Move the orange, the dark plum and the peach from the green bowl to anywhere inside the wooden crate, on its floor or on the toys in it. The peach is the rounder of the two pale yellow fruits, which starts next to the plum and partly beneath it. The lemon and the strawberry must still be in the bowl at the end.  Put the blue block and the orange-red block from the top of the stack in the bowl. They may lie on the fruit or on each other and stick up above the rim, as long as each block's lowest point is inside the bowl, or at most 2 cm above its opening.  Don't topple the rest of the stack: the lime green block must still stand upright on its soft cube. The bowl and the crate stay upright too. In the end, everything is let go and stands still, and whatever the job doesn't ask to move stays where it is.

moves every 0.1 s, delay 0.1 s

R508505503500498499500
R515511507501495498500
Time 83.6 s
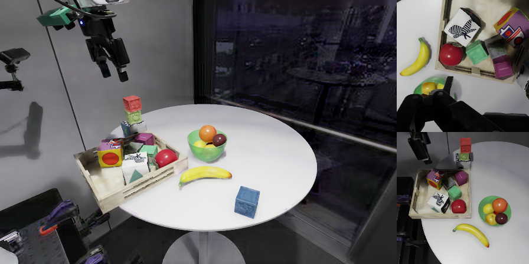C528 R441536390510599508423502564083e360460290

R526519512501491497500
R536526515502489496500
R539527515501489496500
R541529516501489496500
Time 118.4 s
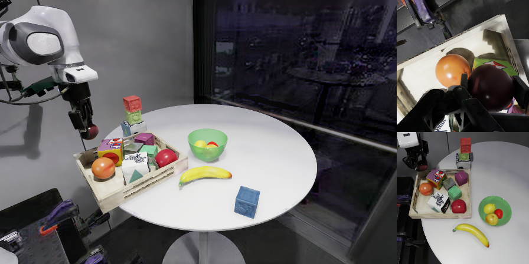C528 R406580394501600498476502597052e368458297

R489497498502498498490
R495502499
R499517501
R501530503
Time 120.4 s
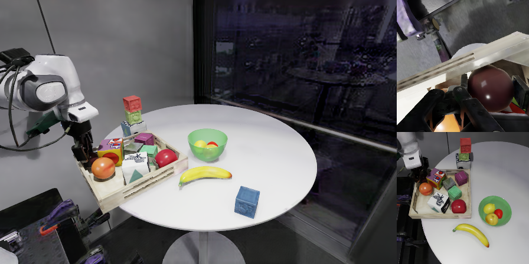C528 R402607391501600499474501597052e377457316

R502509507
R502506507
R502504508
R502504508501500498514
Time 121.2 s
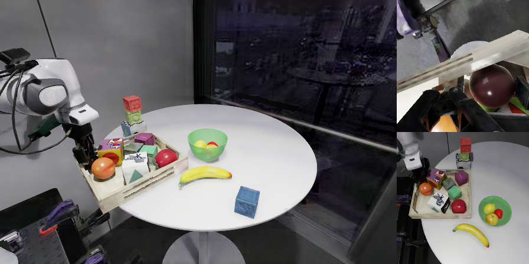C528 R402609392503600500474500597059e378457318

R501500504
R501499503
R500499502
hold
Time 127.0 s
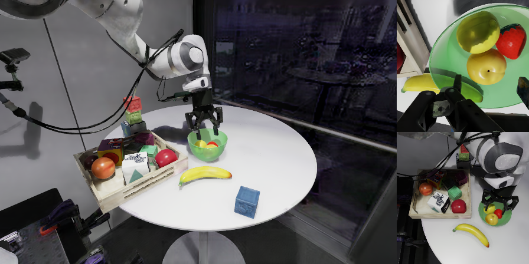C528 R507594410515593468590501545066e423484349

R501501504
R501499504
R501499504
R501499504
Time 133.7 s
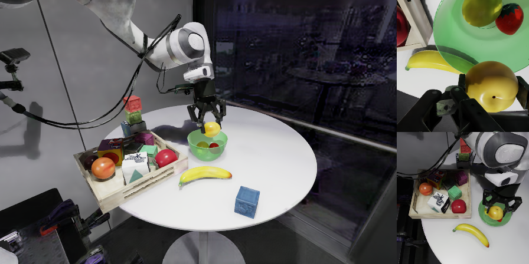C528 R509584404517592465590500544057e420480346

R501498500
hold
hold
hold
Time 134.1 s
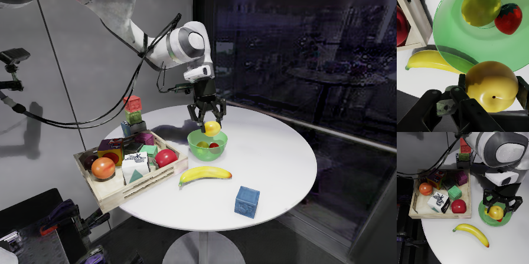C528 R509583404517592465590500544057e420480346

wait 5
R493500492500496501490
R486500483501492502490
R476500472502488503490
R467500465504486504490
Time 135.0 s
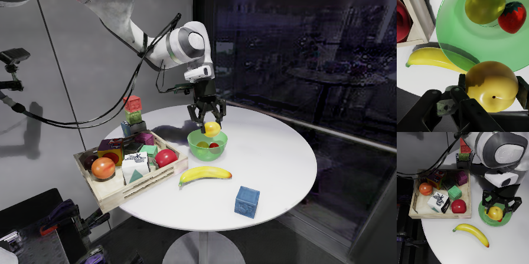C528 R509583403517592465588502547057e419479345

R460499460504484504490
R455498459505483504490
R452498461505482504490
R451499462505482504490
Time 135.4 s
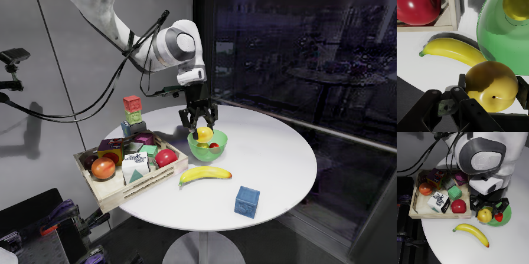C528 R501584393516594470579505561057e412470337

R462499472504487502490
R462499474504487502490
R460500475505486503490
R457501474505483504490
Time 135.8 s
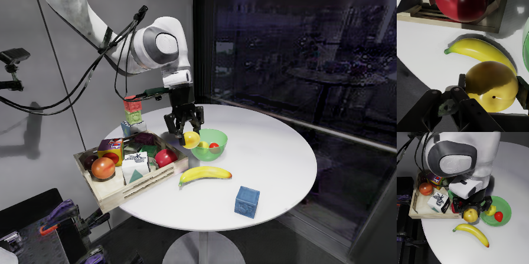C528 R490583384516596475569507572057e403463328

R453500473505482504490
R450498473505482503490
R449497474505482503490
R448496477506482503490
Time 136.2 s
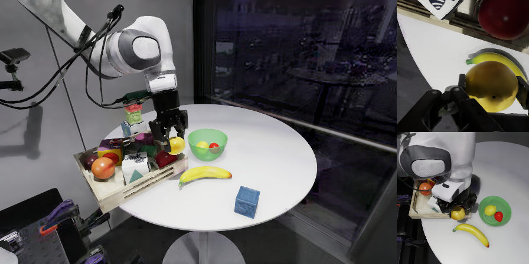C528 R478584378514597481555509583057e394459321

R448496479506482503490
R448496481506482502490
R446497484505482502490
R445497487506482502490
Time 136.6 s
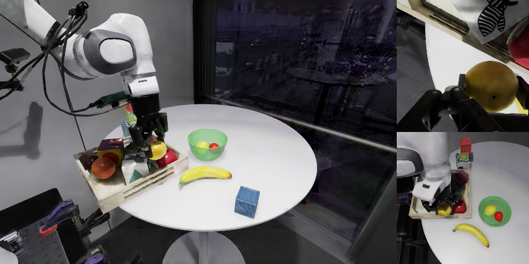C528 R465584372510599487539508592057e382457312

R444497489506482503490
R460496493505487501490
R461496494505487501490
R458497495506486502490
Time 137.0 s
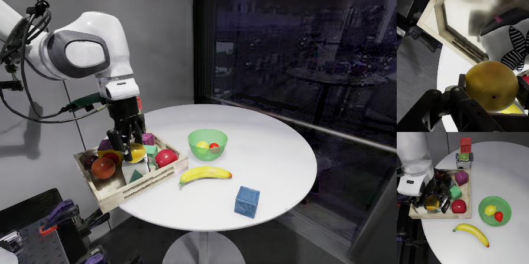C528 R451584369508599491523507597057e372457303

R451498496506484503490
R461497496505488502490
R461496496505489501490
R460496497505489502490
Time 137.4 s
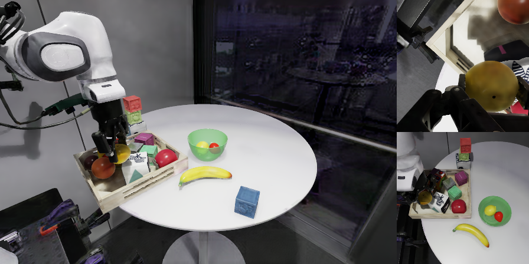C528 R440584368505600495510505599057e366458296

R468496497504491502490
R476496498503494501490
R486506498503497500490
R492517498503498500490
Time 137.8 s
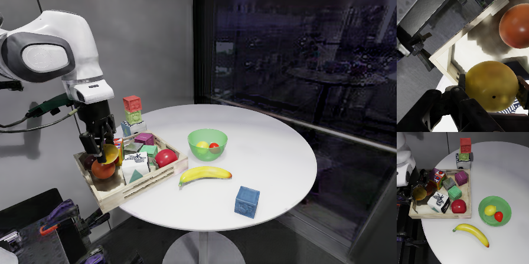C528 R432584368504600497502503600057e363459290

R496532500
R499541502
R501545504
R502539504
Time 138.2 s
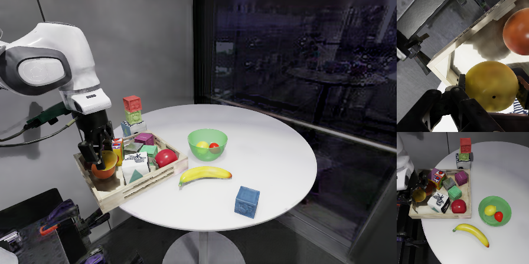C528 R431590367505600499500501600057e364459291

R503534504
R503530504
R504526503
R504522502
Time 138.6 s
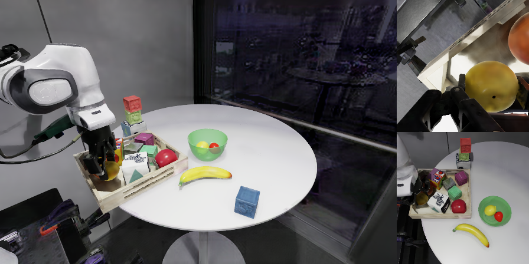C528 R430599367504600499500501600057e371457300

R504519502
R504514501
R504513500
R504513500
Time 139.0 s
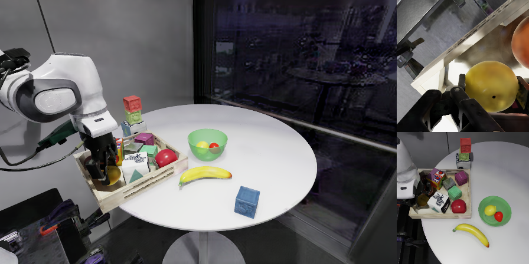C528 R430604367503600499500501600057e375456304

R503513499
R503515499
R502513498
R502511498
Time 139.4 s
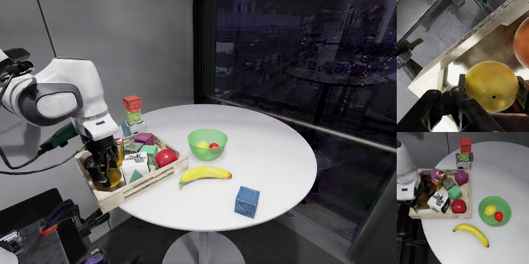C528 R431606367503600499500501600057e377456306

R502508499
R502506499
R502505499
R503505499500500498514
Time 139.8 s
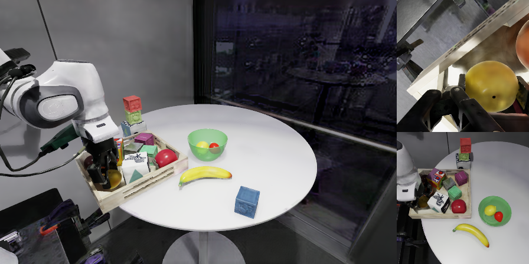C528 R430607367503600499500501600057e378456308

R502505499500500499512
R501504499499500499512
R500503500499501500506
hold
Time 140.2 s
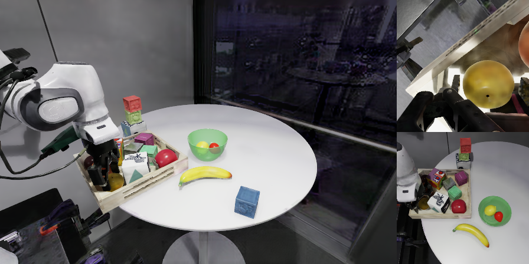C528 R431608367503600499500501600069e379456309

hold
R501499501
R501498502
R501498502
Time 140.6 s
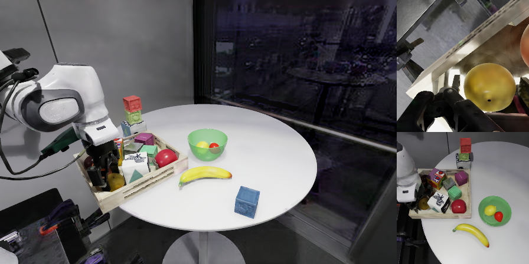C528 R431608367503600499500501600068e380456309

R501498502
R501498501
hold
hold
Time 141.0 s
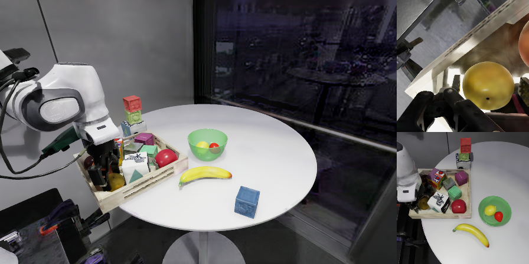C528 R431608367504600499501501600068e380456309

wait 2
R498489498
R496478497
R496457503501501500500
R495438509502502499500
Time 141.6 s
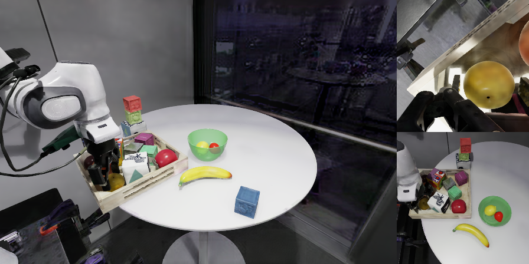C528 R431607367503600497501503600068e378456308

R494426524503505499500
R490423537504508499500
R487437545504510499500
R486454547504511501500
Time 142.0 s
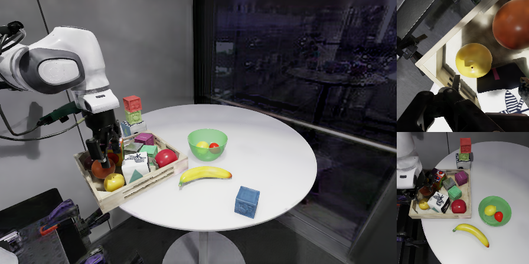C528 R433588373504600497506503600068e369457298

R486469547503511502500
R488484533502508503500
R489490536501508504508
R490493542501510504508
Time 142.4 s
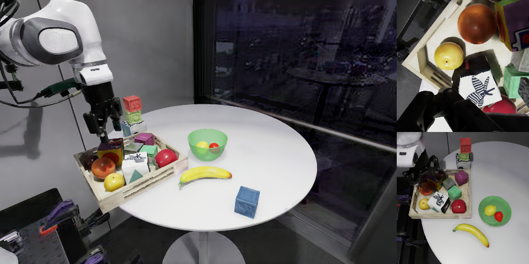C528 R432577384507600499517500599068e367458297

R490493550501512505508
R490496542500508505500
R490495543500508505500
R491494545501510505500
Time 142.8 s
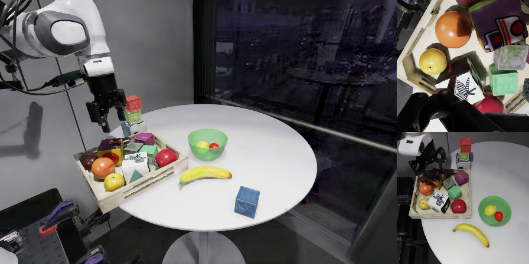C528 R431574394506600499526500596076e370457303

R490491551501512505500
R490494541501509505500
R490498543501509505500
R491501545501510505500
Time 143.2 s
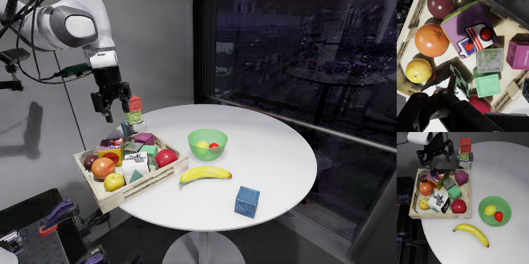C528 R430571406506600499536499593076e375456310

R491502550501511504500
R491500554500512504500
R492497556500512504500
R494494556500512504500
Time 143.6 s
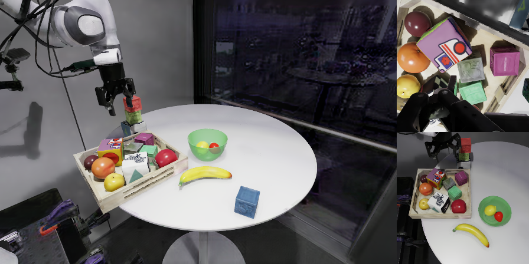C528 R429570418504600500547498588076e380457318

R495492556500511503500
R495491555499511503500
R494490553499511503500
R493493542499508502500
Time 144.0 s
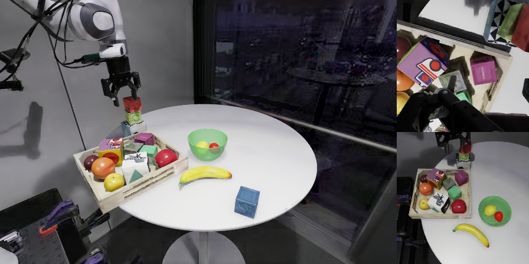C528 R429567432502600500558499581076e386459327

R493494538500507502500
R493495533500506502500
R492495530500505502500
R492495528499504502500
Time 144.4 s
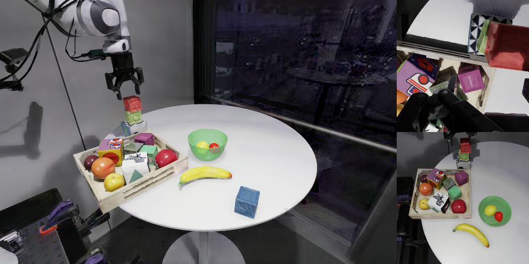C528 R429565442501600500566499576076e391462334

R492496525499503501500
R492497522499502501500
R492499517
R492499515500501502500
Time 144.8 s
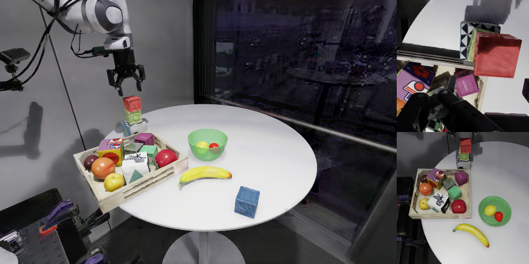C528 R429564447501600500569499573076e393464337

R492499514
R492498515500501501500
R491498515500502501500
R491499514
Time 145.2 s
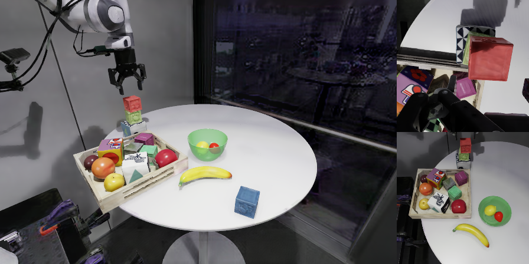C528 R429563450501600500570499571076e394465339

R491500511
R492500509
R492500507
R492500506
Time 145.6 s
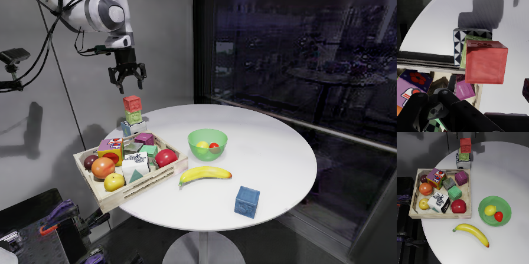C528 R429563452501600501572499570076e394465340

R492500506
R492501506
R493501505
R495501504
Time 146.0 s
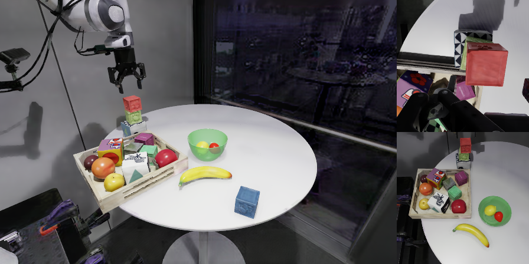C528 R428563452501600500571499570076e394466340

R498500502
hold
hold
hold
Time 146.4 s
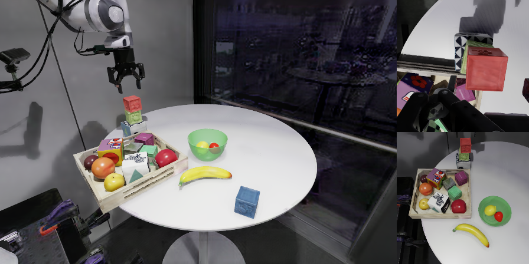C528 R427563453500600500571500571076e395466342

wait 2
R500515500500501501500
R501529502500502501500
R501537502
R501539502
R501533500
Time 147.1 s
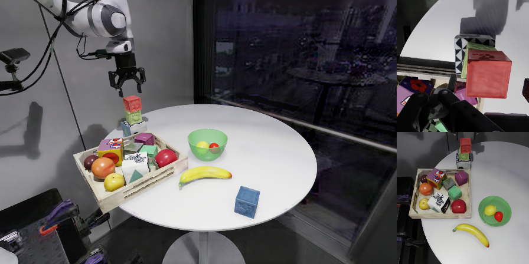C528 R426569454499600499572502570076e396467343

R501525497
R501514496
R501506496502500497500
R501502497502500497500
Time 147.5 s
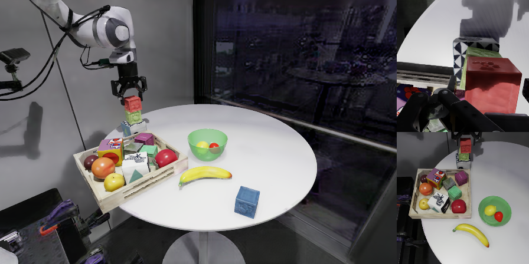C528 R426576454498600498572503569076e398469346

R501500497502500497500
R500500497
R500500497
R500500496501500498460
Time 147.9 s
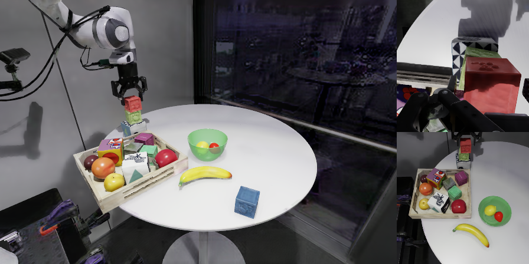C528 R426577454499600499572502569076e398469346

R500499495501500499460
R500497495500500499460
R500496496500500499469
R500497497500500500481
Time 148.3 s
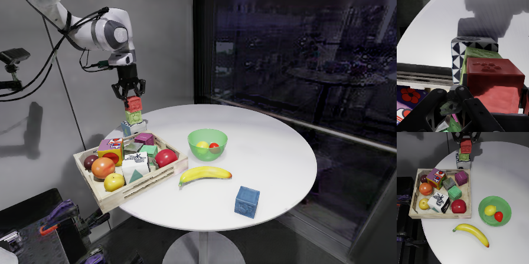C528 R427577454500600500572500569048e397469345

R500498499500500500481
R500500500500500500481
hold
hold
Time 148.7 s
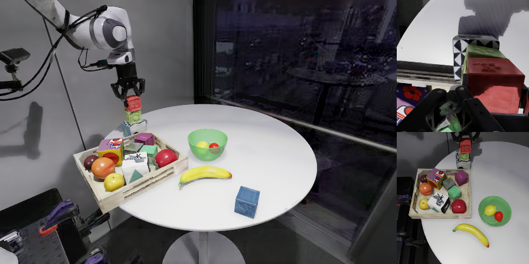C528 R427576453500600500572500569048e396468344

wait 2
R499494500
R499488498
R499479498
R498470497
R498475497
R498482497
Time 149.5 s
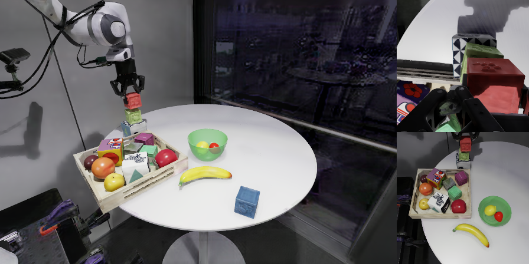C528 R427572453502600501572498569048e395467343

R497490499
R497496500498500503490
R497498500498500503490
R497498500499500503490
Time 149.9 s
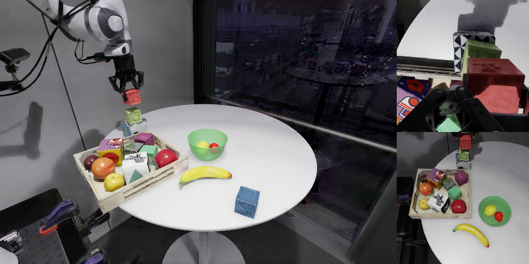C528 R427569452503600501572498569048e394466341

R497498502
R498499503
R499499502
R500501502
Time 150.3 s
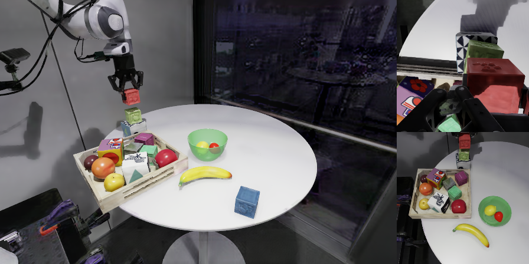C528 R426568452501600500573499569048e394466341

R500502502
R501502502
R501502502
R501502502
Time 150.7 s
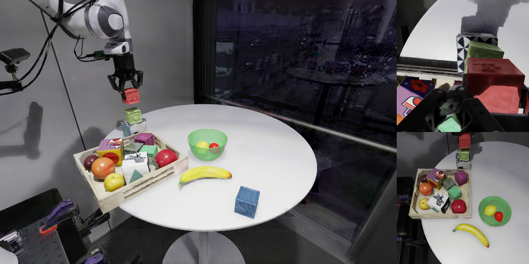C528 R426568452500600500572500569048e394466341

R511504496
R520506491
R531508484
R538510480
